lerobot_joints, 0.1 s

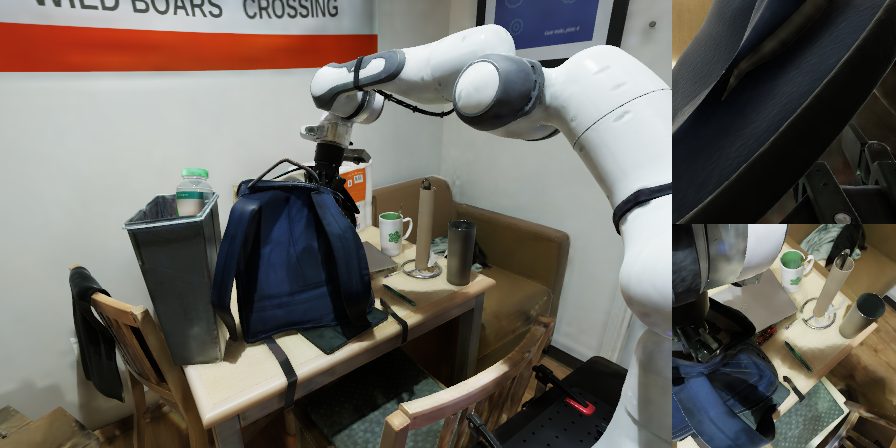R joints -11 47 17 -57 10 96 -105, 733 76 296, -11 36 -92, -97 -22 3, 31. Camera -61 516 588, 80 -49 -35, -54 -84 -4
{"j1.pos": -10.7, "j2.pos": 47.0, "j3.pos": 16.6, "j4.pos": -57.0, "j5.pos": 10.1, "j6.pos": 95.7, "j7.pos": -105.3, "grip.pos": 35}

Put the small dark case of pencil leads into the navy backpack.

{"j1.pos": -10.3, "j2.pos": 48.7, "j3.pos": 16.4, "j4.pos": -55.0, "j5.pos": 9.8, "j6.pos": 96.3, "j7.pos": -105.7, "grip.pos": 34}
